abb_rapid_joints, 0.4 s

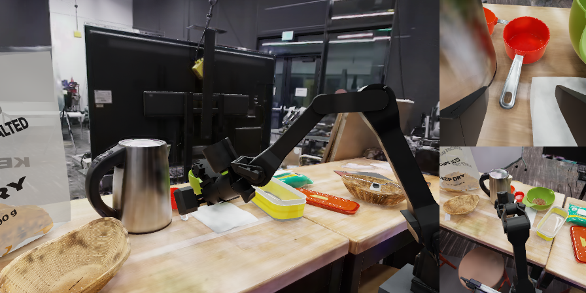R joints 34 120 67 19 24 15, 480 240 62, 86 8 -51, 10 -99 1, 60. Camera -111 597 339, 79 -58 -18, -58 -81 5
MoveAbsJ [34.1,119.8,66.6,19.0,24.2,15.3], vmax, fine, tool0;
g_MoveTo 59.9;

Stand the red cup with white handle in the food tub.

MoveAbsJ [33.5,123.7,67.2,24.1,24.1,14.5], vmax, fine, tool0;
g_MoveTo 60.0;
